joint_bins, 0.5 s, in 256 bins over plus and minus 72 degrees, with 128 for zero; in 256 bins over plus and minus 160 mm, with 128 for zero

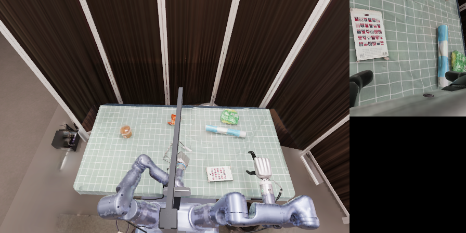R joints 0 -62 1 -98 -91 93 -6, 300 -399 216, 50 42 -76, 86 -9 51, 95, tips 2 78 132, -3 158 137, -12 84 79, -28 86 69, -45 90 61. L joints -85 -122 -28 -87 -6 88 102, 332 -5 33, -8 23 -97, 91 -38 -17, 40, tips -5 93 120, 11 128 143, 15 85 84, 32 86 77, 52 89 74. Camera -123 -15 1269, 56 4 -82, 5 -100 -2

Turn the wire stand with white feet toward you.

128 128 128 128 128 128 128 255 128 128 128 128 128 128 128 128 128 128 128 128 128 128 128 124 127 135 133 125 124 119 97 128 128 128 128 128 128 128 128 128 128 128 128 128 128 128
